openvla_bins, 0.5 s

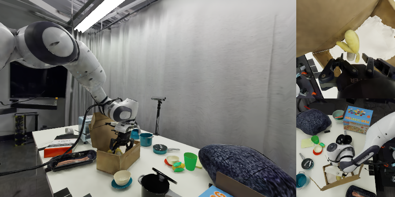R -172 340 730, -24 97 8, 84 17 52, 75. Camera 444, 4 -100 -4

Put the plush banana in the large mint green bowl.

128 129 128 128 128 128 104
